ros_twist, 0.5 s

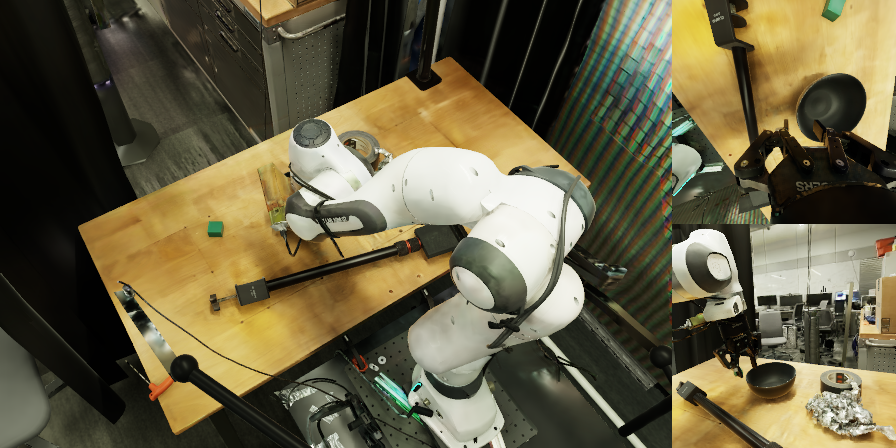R 427 113 117, 17 -4 -98, 96 -22 18, 45. Camera -265 427 1210, 49 -27 -83, -47 -88 0

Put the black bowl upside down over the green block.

twist: {linear: {x: 0.021, y: -0.003, z: -0.091}, angular: {x: 0.00, y: 0.00, z: 0.00}}
gripper: {position: 0.045}
